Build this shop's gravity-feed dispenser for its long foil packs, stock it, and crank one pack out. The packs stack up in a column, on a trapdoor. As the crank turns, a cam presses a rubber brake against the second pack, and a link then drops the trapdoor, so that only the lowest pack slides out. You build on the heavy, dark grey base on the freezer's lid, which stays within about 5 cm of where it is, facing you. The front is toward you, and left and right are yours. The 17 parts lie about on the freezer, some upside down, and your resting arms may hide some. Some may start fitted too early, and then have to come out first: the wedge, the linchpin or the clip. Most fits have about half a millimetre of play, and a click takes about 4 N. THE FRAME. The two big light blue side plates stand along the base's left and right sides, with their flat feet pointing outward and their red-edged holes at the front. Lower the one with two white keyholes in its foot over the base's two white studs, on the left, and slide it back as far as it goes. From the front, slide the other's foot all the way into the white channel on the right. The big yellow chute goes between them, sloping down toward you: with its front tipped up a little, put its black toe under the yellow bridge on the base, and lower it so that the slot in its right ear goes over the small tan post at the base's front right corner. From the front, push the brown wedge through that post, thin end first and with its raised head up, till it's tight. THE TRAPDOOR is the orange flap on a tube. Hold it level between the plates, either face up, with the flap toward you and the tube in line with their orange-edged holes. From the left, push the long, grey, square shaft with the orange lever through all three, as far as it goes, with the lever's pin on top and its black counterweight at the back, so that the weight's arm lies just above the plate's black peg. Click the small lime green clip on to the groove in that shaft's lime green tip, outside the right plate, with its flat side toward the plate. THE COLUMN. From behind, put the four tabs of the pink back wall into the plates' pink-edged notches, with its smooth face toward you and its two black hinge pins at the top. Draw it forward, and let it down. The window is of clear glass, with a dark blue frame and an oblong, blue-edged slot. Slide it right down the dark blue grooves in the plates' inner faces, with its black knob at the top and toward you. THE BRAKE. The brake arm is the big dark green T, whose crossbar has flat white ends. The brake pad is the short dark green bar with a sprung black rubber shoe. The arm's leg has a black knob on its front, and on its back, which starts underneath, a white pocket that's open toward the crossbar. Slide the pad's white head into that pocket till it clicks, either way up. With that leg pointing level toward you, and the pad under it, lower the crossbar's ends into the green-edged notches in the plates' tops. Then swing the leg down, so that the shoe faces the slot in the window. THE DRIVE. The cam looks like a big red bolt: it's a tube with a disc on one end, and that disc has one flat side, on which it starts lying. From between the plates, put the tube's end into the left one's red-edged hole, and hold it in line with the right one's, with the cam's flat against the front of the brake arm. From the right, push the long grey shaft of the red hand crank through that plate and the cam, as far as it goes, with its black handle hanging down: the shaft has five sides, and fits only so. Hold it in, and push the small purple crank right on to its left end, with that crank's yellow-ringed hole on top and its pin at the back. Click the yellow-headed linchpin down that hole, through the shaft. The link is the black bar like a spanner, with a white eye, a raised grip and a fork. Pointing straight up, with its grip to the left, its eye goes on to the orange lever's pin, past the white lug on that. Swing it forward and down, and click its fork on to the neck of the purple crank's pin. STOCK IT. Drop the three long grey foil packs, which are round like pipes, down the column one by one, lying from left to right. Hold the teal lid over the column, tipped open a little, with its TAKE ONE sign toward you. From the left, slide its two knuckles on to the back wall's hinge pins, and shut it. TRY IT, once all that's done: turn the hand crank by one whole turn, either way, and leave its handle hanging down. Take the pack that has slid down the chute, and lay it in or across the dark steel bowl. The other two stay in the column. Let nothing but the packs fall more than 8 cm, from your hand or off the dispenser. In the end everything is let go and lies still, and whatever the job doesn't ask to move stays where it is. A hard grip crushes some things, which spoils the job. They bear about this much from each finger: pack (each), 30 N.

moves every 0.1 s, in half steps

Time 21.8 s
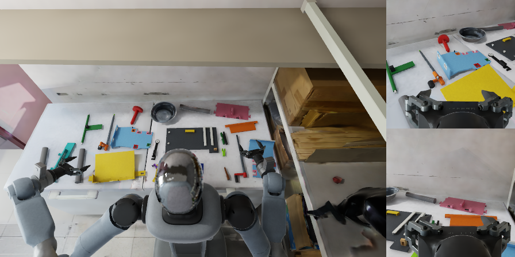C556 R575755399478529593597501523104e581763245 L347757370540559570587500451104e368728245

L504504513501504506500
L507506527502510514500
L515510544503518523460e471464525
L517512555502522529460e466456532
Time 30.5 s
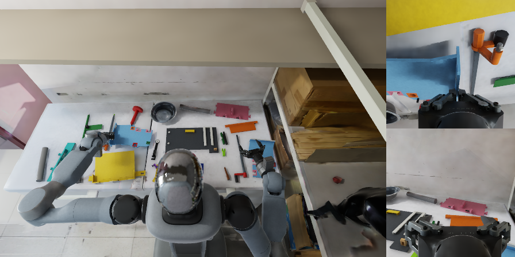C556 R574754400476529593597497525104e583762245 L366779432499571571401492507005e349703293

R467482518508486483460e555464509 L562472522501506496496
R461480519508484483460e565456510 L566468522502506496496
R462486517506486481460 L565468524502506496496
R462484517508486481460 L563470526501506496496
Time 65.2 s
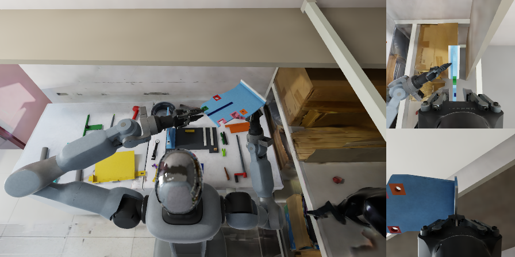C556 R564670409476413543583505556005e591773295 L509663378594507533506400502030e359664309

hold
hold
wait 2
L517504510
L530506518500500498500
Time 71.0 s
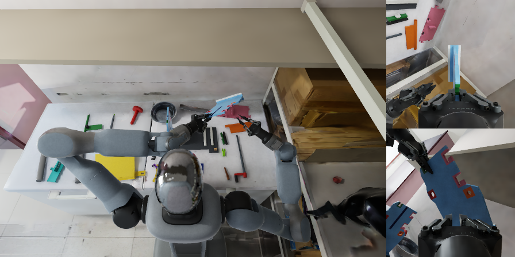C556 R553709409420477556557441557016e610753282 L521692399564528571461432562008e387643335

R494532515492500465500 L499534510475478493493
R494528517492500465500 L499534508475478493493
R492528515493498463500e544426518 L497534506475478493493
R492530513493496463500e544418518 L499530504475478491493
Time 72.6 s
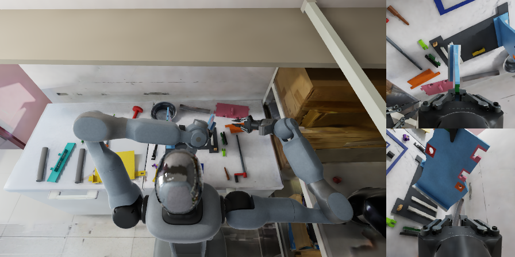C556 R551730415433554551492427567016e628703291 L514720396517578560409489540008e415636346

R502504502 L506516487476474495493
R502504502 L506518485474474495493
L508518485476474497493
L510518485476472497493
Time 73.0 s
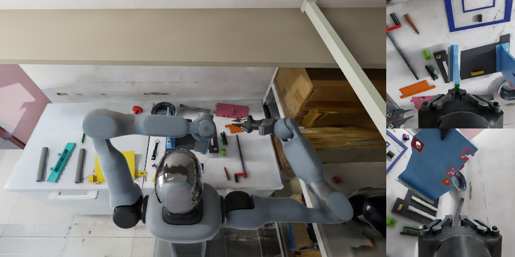C556 R552731415433555551492427568016e628703291 L514724391507588547402496522008e421636348

L516522482476472497493
L520524482476474497493e546496506
L522524487478478497493e546494502
L521520497484480500493
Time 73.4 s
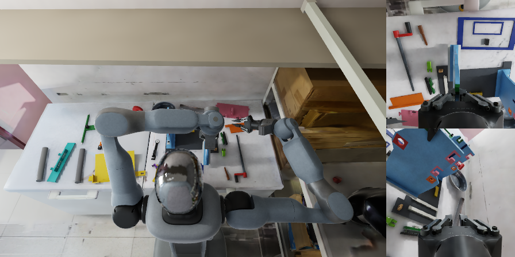C556 R552731415433555551492427568016e628703291 L516729386501594533400499506008e429636349

L518516498488486500493
L518518498492490499493
L514520504496494498493
L509524505e516498498
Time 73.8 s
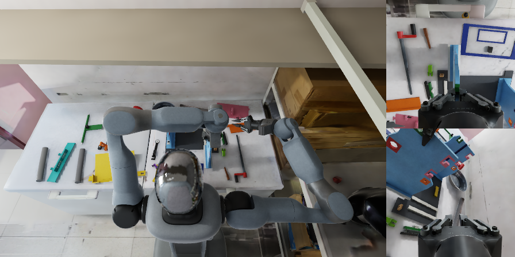C556 R552731415433555551492427568016e628703291 L520733385499596526400499499008e434638352

L507522507e515496496
L505518505
L508516503
L506518503
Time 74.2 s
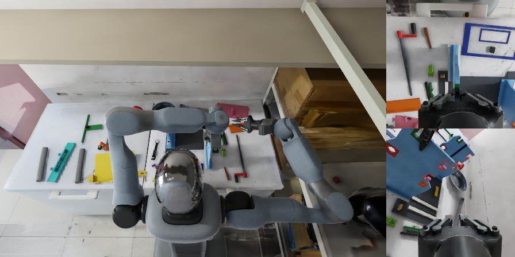C556 R552731415433555551492427568016e628703291 L521736386499596526400499499008e436637351

L505518505
L505518505
L506512503
L504506502
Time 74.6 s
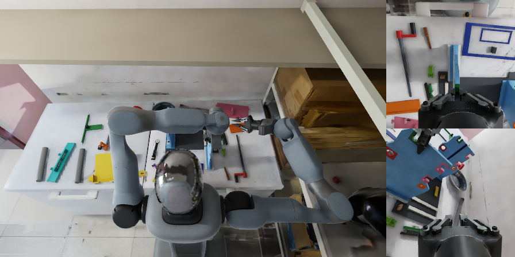C556 R552731415433555551492427568016e628703291 L521738386498596526400499499008e437638352

L502506502
L502506502
L502504502
hold
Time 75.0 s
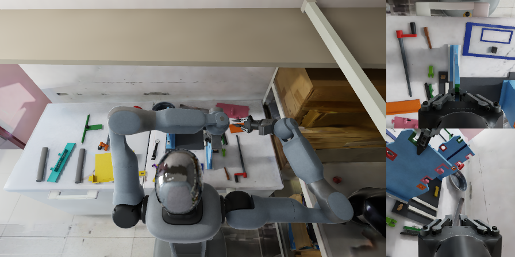C556 R552731415433555551492427568016e628703291 L521738386499596526400499499008e437638352

hold
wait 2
L504502502
L507504505
L509506505
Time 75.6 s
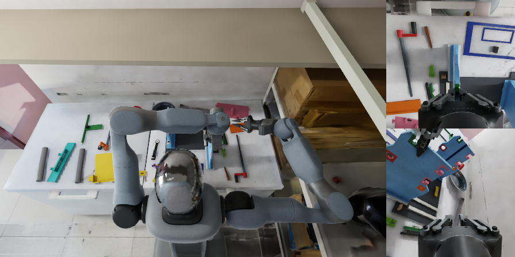C556 R552731415433555551492427568016e628703291 L522739387499596526400499499008e438639353

L507508505
L503508506
L499506506
L499506506
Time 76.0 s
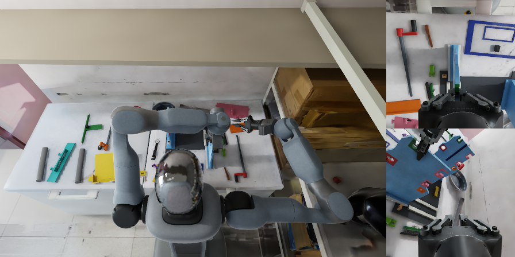C556 R552731415433555551492427568016e628703291 L523740388499596527400499498008e439640354

L499504506e498512512
L501500510e496512514
L499500510
L499500510
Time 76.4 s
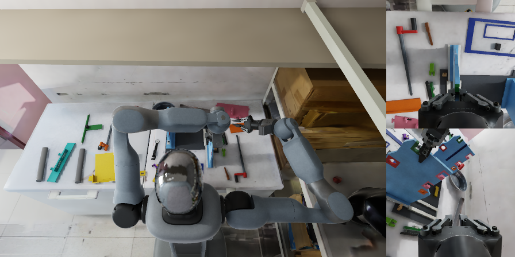C556 R552731415433555551492427568016e628703291 L523741390499596527400499499008e438641355

L499500510
L498500514
L500500514
L500500514
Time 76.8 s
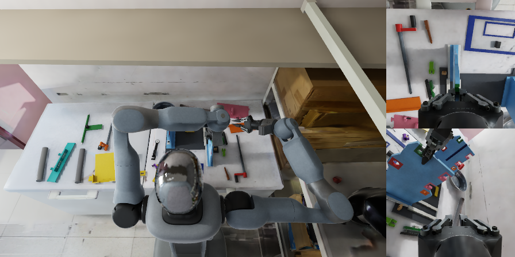C556 R552731415433555551492427568016e628703291 L523741392499596527400499498008e438642356

L501500508
hold
hold
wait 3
L499500506
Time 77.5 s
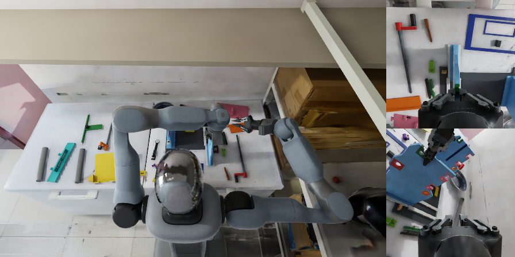C556 R552731415433555551492427568016e628703291 L523741393499596526400499499008e438642356

L499500510
L500500512
L500500512
L500500512
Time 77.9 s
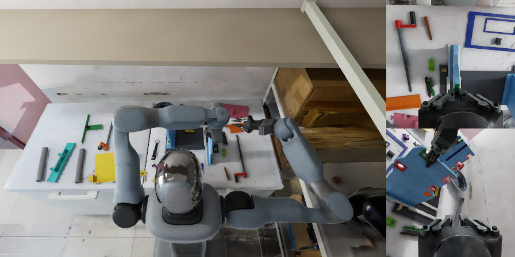C556 R552731415433555551492427568016e628703291 L522741395499596526400499499008e438643357

L501500508
L501500510
L500500512
L501500510
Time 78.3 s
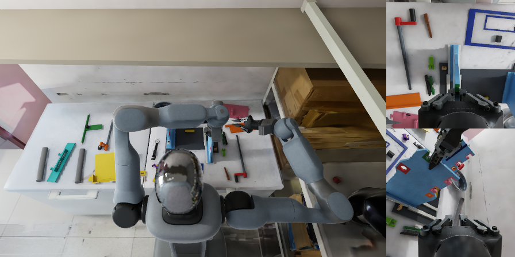C556 R552731415433555551492427568016e628703291 L522741397499596526400499498008e439643357

L501500508
L501500510
L501500508
L499500504e499508508
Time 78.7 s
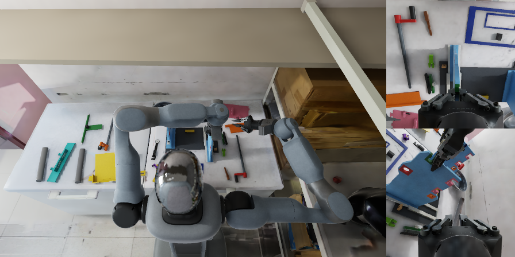C556 R552731415433555551492427568016e628703291 L522741399499596527400499499008e439644358

Le499508508
hold
hold
hold
R493520491496498499500 L500500498502498500514
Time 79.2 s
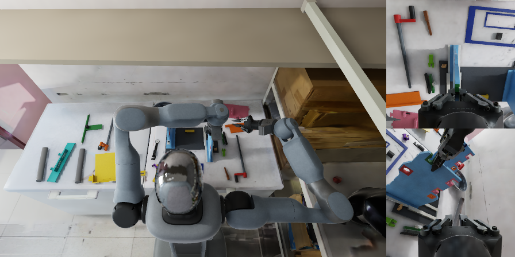C556 R552732415433555551492427568016e628702291 L522741399499596527400499498009e438645358

R486540484490496497500 L500500498502500500512
R479556475486496496484 L500494498500502500509
R476560469484496498484 L500486498
R478558469486496498492 L498482500
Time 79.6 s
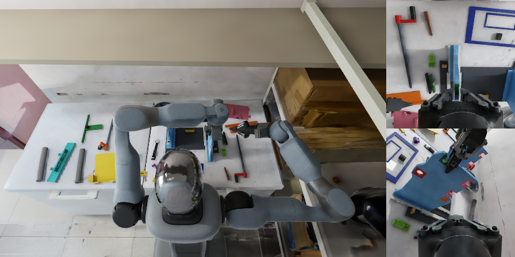C556 R548742410433560543489434574000e628699292 L523739399499596527400499499018e438644358

R480556469486496498500 L499474496
R480558465486496498500 L499468492
R480556465486496498500e499496506 L501468494
R480554465486496498500 L501468494
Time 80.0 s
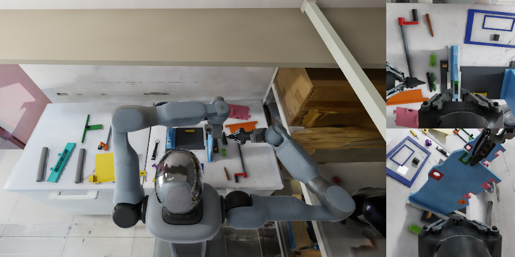C556 R544754403433565535486442580000e628697293 L522734397499596527400499499018e437642356

R480556463486496498500 L499466492
R482550465488496498500 L501466494
R481552461486498498500 L482478500501496496500e482480480
R479554457486498498500e499504504 L465490504497494494500e460482481
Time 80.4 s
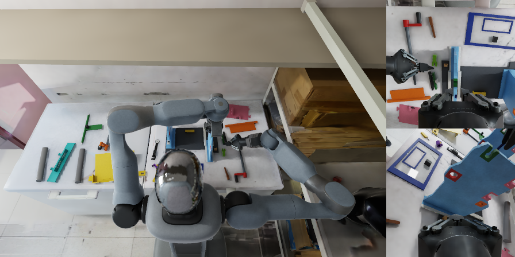C556 R540764396433569528484450585000e628694295 L521728396501597526400502497018e434640353

R481552459488496498500e499506504 L457496507497494494500
R481548461488498498500 L447506501495492491508
R479548459488498498500 L434512500494488487508
R477546457488498498500 L427516501494486487506
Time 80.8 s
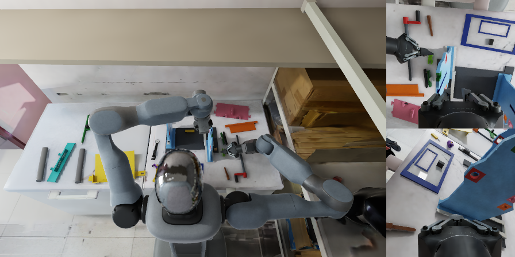C556 R536774388433571521482457589000e628693297 L510728398508597523401511490025e419640352

R473548456490500501500 L430524495493486489500
R467546458490500501500 L431530491491488489500
R467544456488500500500 L430530493491488489500
R458536464492502503500e497488526 L432530493491486489500e427516473
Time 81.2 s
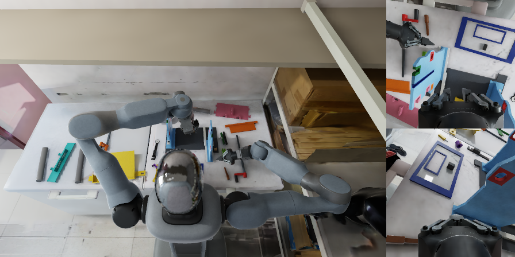C556 R530783381433572517484463591000e627690301 L496733397516597519404519480026e401645348

R447534471495504505500e494488533 L433532489491486489500e429518471
R443530473495504505500 L431528489491486489500
R467524492 L433530489491486489500
R490520513 L435532490491486491500
